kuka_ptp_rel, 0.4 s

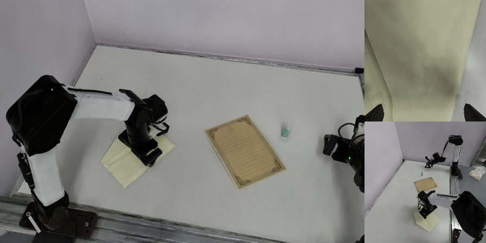R joints -4 98 22 45 -7 7, 381 -406 50, 85 5 -52, 3 99 15, 92. L joints -37 104 61 -47 0 -1, 244 221 28, 0 2 -100, -59 -80 -1, 91. Camera -215 9 863, 59 10 -80, 16 -99 0

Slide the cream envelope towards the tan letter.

L: PTP_REL {A1 -0.03, A2 0.95, A3 -1.55, A4 2.52, A5 -0.02, A6 -0.05}
L: GRIP(92.1)
